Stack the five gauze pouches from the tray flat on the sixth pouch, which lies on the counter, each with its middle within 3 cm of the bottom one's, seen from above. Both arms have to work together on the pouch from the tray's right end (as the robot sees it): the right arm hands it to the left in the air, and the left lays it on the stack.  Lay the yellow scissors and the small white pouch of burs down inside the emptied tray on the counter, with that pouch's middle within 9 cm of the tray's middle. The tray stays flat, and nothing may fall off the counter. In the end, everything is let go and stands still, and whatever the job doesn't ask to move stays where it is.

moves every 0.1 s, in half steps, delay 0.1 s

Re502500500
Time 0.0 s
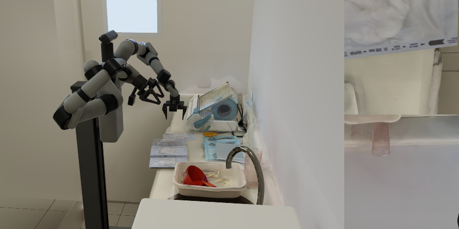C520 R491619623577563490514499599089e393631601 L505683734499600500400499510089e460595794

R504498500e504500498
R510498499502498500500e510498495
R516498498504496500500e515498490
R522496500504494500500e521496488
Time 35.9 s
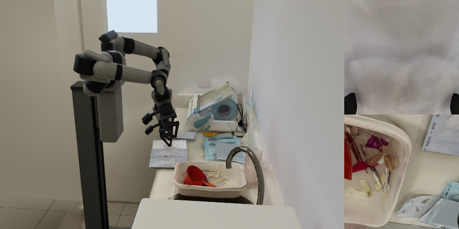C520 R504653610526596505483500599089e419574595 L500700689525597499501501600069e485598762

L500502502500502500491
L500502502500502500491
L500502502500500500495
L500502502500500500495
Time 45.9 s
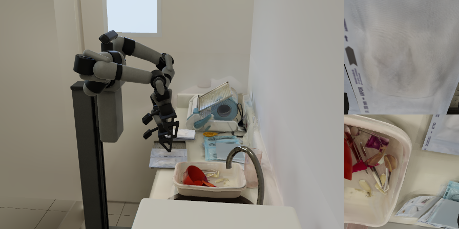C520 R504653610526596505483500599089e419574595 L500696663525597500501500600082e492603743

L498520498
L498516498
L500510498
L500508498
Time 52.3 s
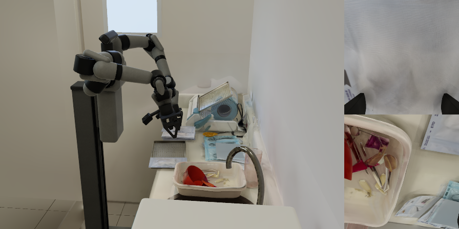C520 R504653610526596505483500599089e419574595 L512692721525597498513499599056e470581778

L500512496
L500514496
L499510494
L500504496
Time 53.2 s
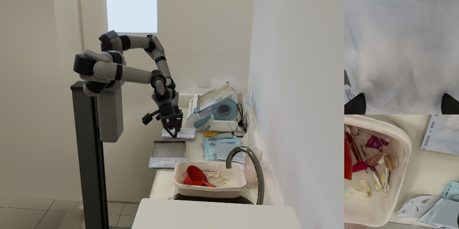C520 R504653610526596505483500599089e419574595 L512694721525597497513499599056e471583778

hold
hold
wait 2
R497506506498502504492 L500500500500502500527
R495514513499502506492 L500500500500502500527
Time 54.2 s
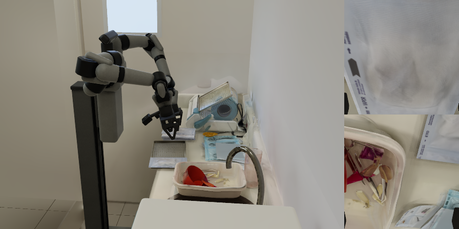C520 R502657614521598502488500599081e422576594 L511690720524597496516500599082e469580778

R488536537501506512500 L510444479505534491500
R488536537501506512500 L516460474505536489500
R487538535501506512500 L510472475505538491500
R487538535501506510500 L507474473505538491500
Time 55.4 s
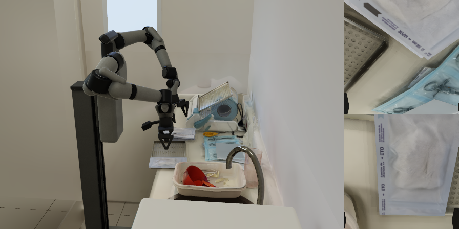C520 R496678632502600500500500600081e433591592 L514674708532593484578483560082e469570770

R492548519 L508476475507536493500
R494550517 L509474473507538491500
R493550515 L512474475505538489500
R493548515 L510476477505534491500
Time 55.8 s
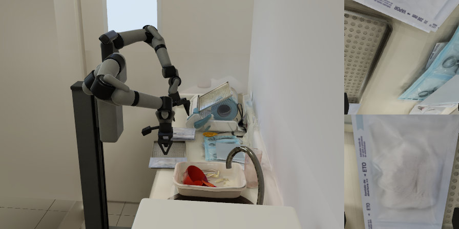C520 R495687636501600499501501600081e436596592 L515670703532593479590477536082e470567767

R495532509 L509482485504520496500
R495526509 L508482481503522494500
R497524508 L508480479503530492500
R497522508 L506482483501522494500
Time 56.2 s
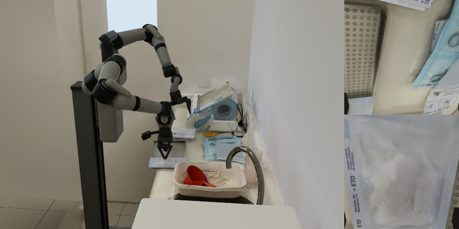C520 R494693637501600499501501600081e437600592 L517667699531592475595472517082e470566765

R496512504 L507486489504516496500
R500504502 L505488491504518496500
L505486485503518494500
L505490489504514496500
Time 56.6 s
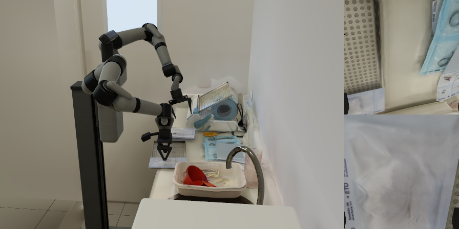C520 R494694638500600499501501600081e438602592 L518664696530591473595469504082e470564763

L503492494502510498500
L506490495502510496500e492480479
L506490495502512496500e489474471
L507486489502514496500
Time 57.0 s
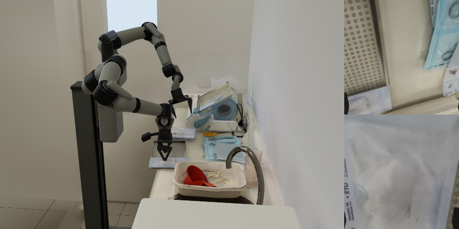C520 R494694638500600500501500600081e438602592 L518664695530591472595468495082e470563761

L503488488502510498500
L503492494
L504494498e495488488
L504494500e493490491
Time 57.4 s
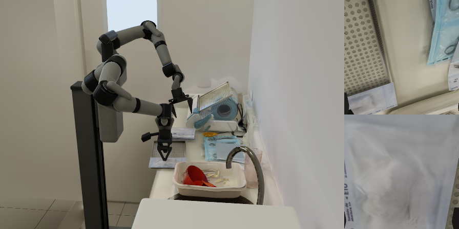C520 R494695638500600500501500600081e438602592 L518663694529591471594467490082e469561758

L502494500
L502494498
hold
R500506500
R500512498500502500500
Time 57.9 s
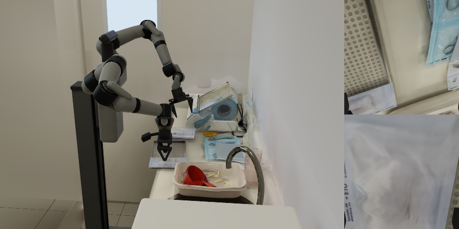C520 R494695638500600500501500600081e438602592 L518662694529591471594467489082e469560757

R500512498
R500512498
R500512500
R500510500
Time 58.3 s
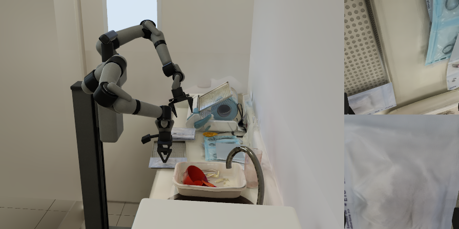C520 R494697638500600500502500600081e438603592 L519662694529591471594467490082e468560757

R502510500
R502512498
R502510500
R502506500
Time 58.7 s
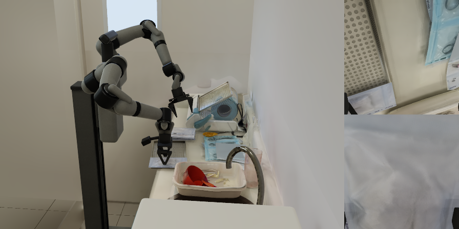C520 R494700637500600500502500600081e438605592 L519662694529591471594467490082e468560757

R502504500
R502506498
R502506500
R502504500
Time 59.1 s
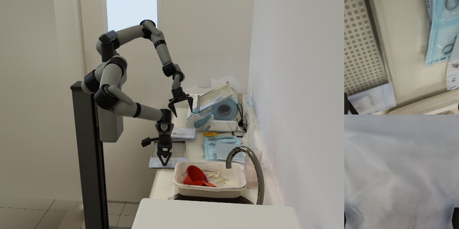C520 R494701637500600500502500600081e439606592 L519662694529591471594467490082e468560757

R502504500
R500500500
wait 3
R500498500500500500495
R500496500500500500495
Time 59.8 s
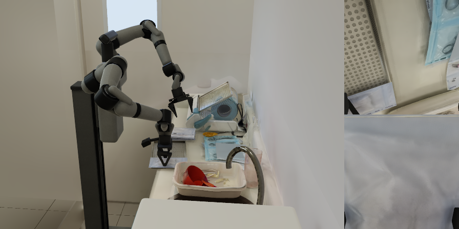C520 R494701637500600500502500600080e439606592 L519662694529591471594467490082e468560757

R500496500500500500491
R500496500500500500491
R500496500500500500491
R500498500500500500491
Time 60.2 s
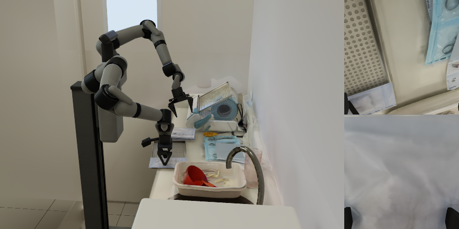C520 R494701638500600500502500600067e439606592 L519662694529591471594467490082e468560757

R500498498500500500491
R500496498500500500491
R500496498500500500495
R500498498500500500495
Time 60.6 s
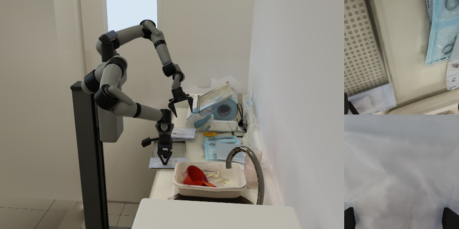C520 R494701638500600500502500600065e439606592 L519662694529591471594467490082e468560757

R498490502500500500495
R499482506500500500506
R502472520
R503466530
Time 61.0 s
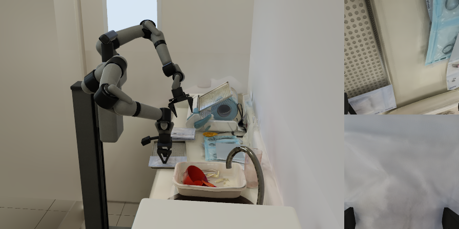C520 R494699639500600500502500600065e438605592 L519662694529591471594467490082e468560757

R504460540
R504454544
R505470532
R505488514
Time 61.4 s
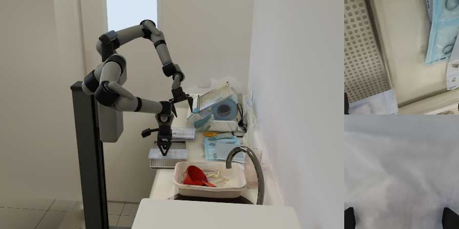C520 R494691645500600500502500600065e439602592 L519662694529591471594467490082e468560757

hold
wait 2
R507500507498492498500
R511496513498484496500
R520490524499472490500
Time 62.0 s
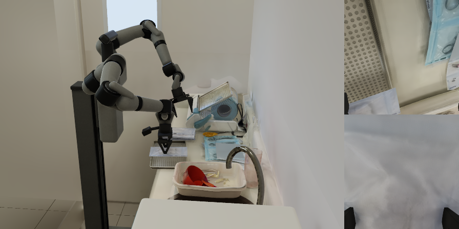C520 R494691647500600500499500600065e440603593 L519662694529591471594467490082e468560757

R529486525497464488500
R531484533499460486500
R534484537499460486500
R530484535499462488500
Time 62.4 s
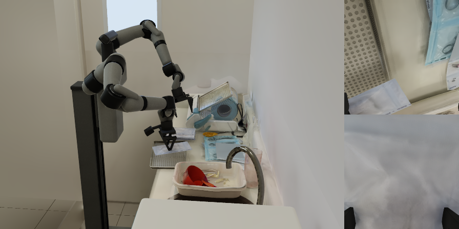C520 R499689652508600498474503597065e445606595 L519662694529591471594467490082e468560757

R532482537501462488500
R533484533499462486500
R531484533499462486500
R528484537499462488500
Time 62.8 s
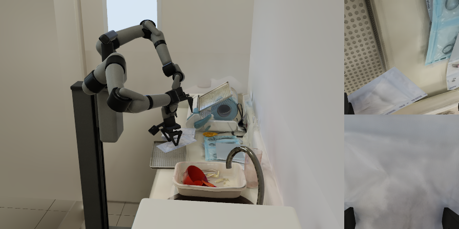C520 R505686658517599500450508586065e450611597 L519662694529591471594467490082e468560757

R526486538499460488500
R524486542501460488500
R522486540501462490500e522524518
R520488540501462490500e520524520
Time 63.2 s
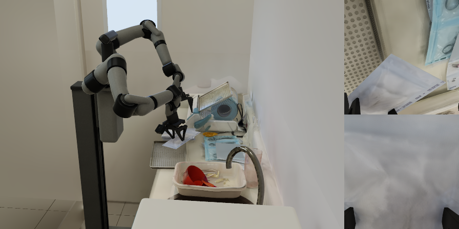C520 R511683664525597504430515570065e455618601 L519662694529591471594467490082e468560757

R524482538499460488500
R526482540499460488500
R518486540499462490500e528388515
R527478533499462486500
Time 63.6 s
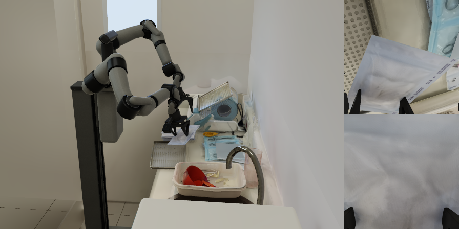C520 R513682672528595512414519547065e459617604 L519662694529591471594467490082e468560757

R552460515494466480500
R543464512496478484500
R530472517497480488500
R516488519497480492500e510438537
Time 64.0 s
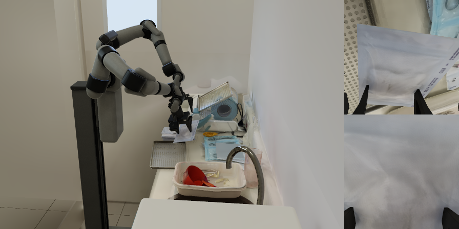C520 R519679677533593517408527528065e463591611 L519662694529591471594467490082e468560757

R518486516497480492500
R518482518499484492500
R511490511499488494500
R505496508498488498500e505468526
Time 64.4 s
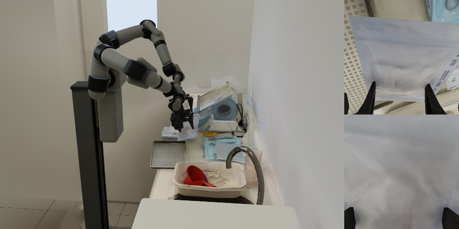C520 R521677679535592520407531518065e465584616 L519662694529591471594467490082e468560757

R511492511498486496500e505468528
R514488517499486494500
R509492513500488496500
R502498504498494498500e502482516
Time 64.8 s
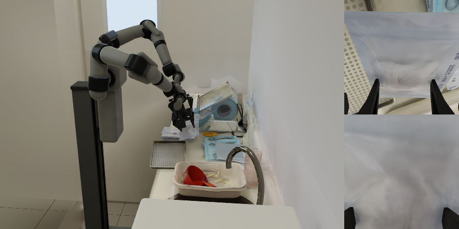C520 R523676681535591522406533510065e466579620 L519662694529591471594467490082e468560757

Re501486512
R503496506
R504498502
hold
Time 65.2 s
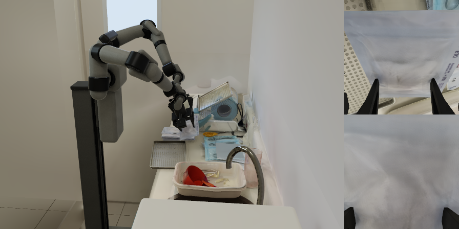C520 R523676681535591522406534508065e466577622 L519662694529591471594467490082e469560757

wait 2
L502508500
L504516498
L510528495498498498500
L511536493e520512478
L506526495e514504477
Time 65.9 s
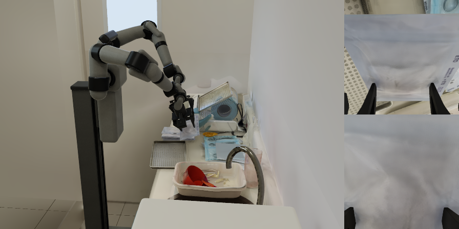C520 R523676681535591522406534508065e466577622 L520665693530591471593466491082e470561756

L506522495
L509518493
L509518493
L503520494
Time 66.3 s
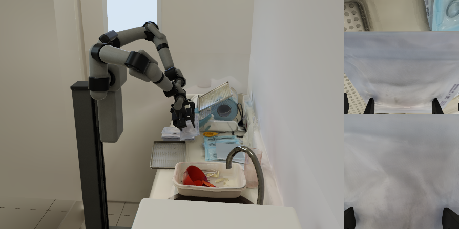C520 R523676681535591522406534508065e466577622 L521669693530591471594466491082e473562753

L506518495
L506516495
L504512496
R500500500500500500506 L504512496e507502487
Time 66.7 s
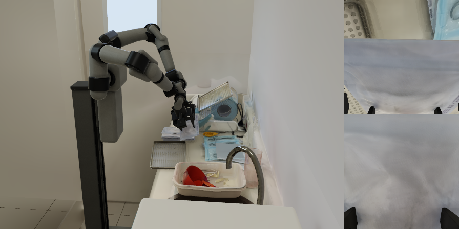C520 R523676681535591522406534508063e466577622 L522672693530591471594466491082e474564752

L506512495e507502485
L504512498
L502506498500500500495
R498498504 L502504500500498500495
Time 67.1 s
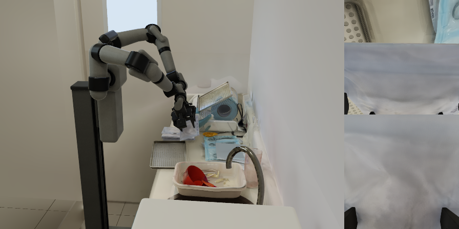C520 R523676681535591522406534509063e466577622 L522673692530591470594466491081e475565750

L502502500500498500491
L500502500500500500491
L500502500500500500491
L500502500500500500491
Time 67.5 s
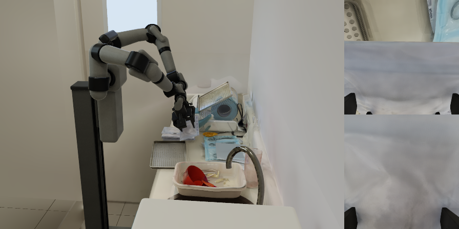C520 R523677681535591522406534508063e466577622 L523673692530591470594466491069e475565750

L500502500500500500491
L500502502500500500491
L500502502500500500491
L500502502500500500495
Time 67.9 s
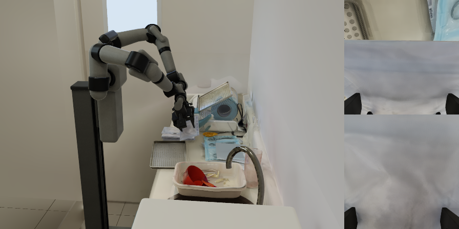C520 R523676681535591522406534508063e466577622 L523673692530591470594466491063e475565750

R500500500502500500521 L500502502500500500495
R500500500502500500521 L500502502500500500495
R500500500500500500514 L500500500500500500506
hold
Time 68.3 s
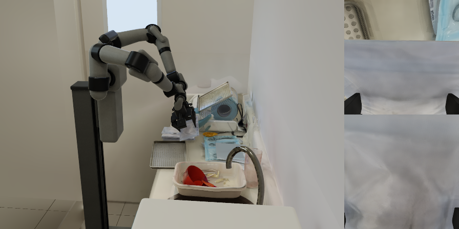C520 R523676681535591522406534508082e466577622 L523674692530591471594466491063e476565750

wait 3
R493480489
R484462478
R488456461508512499495 L496502504498492500500
R495462452518524500495e446458481 L493504511494484501500
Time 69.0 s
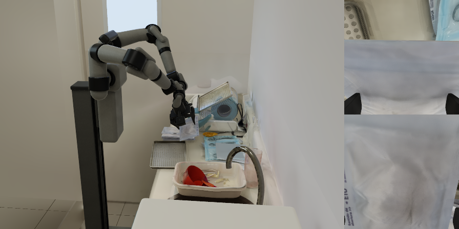C520 R521671680536591523407534509082e462574620 L523674692530591471594466492063e475565751

R504484455522532500491e458470486 L486508520492474503500
R519492466522534496491 L483512528490466505500
R521502474524532496491 L479514530489462507500
R513510473524532500491 L479512530488462505500
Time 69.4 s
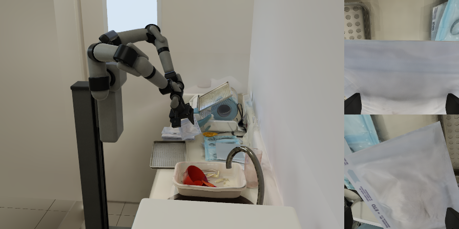C520 R522668673541586529411531533069e455570616 L521675695535589471594467512063e474566755

R511514471524534500491 L479512530490462505500e491518549
R516510474524534500491 L479512528490462505500e489522551
R512510475524532500491e486516479 L479512528489462507500
R512510477524532500491 L479512528489462507500
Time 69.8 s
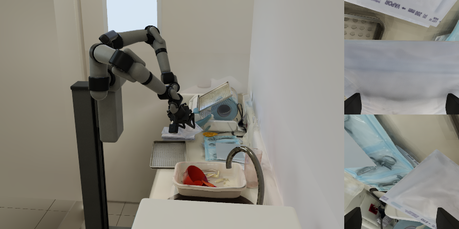C520 R525669668549580534422524558054e451574610 L517678701540588475587471539063e472568764

R513512473524532500491 L480510526486462505500
R511516471524532500491 L479512526486464503500
R513512471524532500491 L480512526488464505500
R513510471524534500491 L477514528489462507500
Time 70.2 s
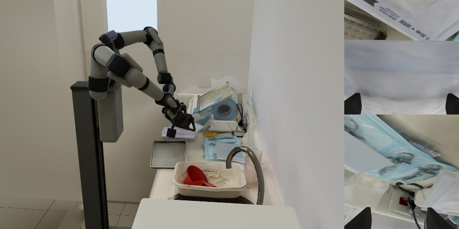C520 R527671665557574536437512577040e449578606 L515678706545586478574477563063e469571771

R513512473524534500492 L477512526486462505500e480524542
R511514473524532500495 L475514529488462505500e478526544
R510512475524530500500 L475516531489462507500
R510512475524532500500 L484508524486462503500
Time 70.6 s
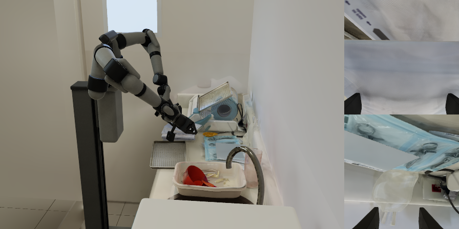C520 R531672659566567534456498590030e446582603 L510682712547587484556485582063e465575778

R512512475524532500500 L482510524486462503500
R510512477524532502500 L477512526486462505500
R510514475524532502500 L473518529489462507500
R510512477524532500500 L475520529489462507500
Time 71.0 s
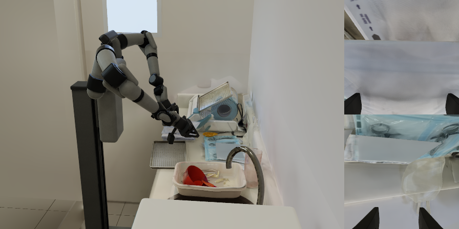C520 R534673655574561529477481596030e445587601 L508682716551585488532494595063e462578783

R508514475524532500500 L478536522490474505500e494536523
R508514477524532502500 L478550518494482505500e504546518
R510514475524532502500 L483544512496490504500
R510514477524530500500 L498524502
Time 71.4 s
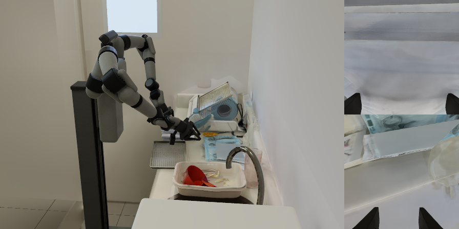C520 R537675650580555522499464593030e445592599 L503690721548587493515500599063e461583786

R508514477524530500500 L504508496
R506516477524532502500 L501502494
R508514477524532500500 L499502494500502500516
R508514477524530500500 L500500496500502500516
